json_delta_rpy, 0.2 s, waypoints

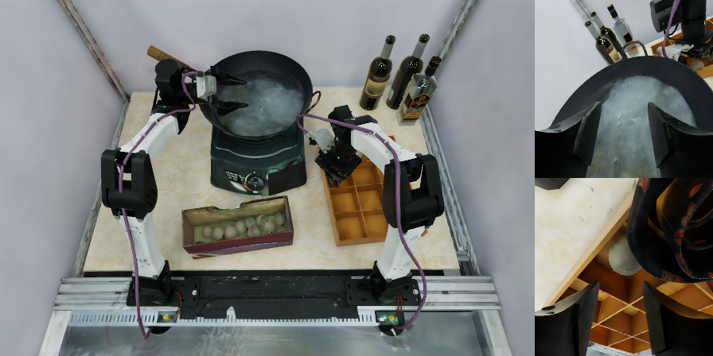R 338 -218 59, 10 13 -99, 72 -70 -2, 51. L 485 70 283, 6 -100 2, -88 -6 -47, 58. Camera -154 -25 959, 48 3 -88, 0 -100 -4

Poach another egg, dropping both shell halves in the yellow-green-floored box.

{"right": {"position": {"x": 8.5, "y": 2.2, "z": -14.9}, "rotation": {"roll": 0.6, "pitch": -1.9, "yaw": 2.0}, "grip": 0.57}, "left": {"rotation": {"roll": -0.1, "pitch": -0.2, "yaw": 0.2}}}
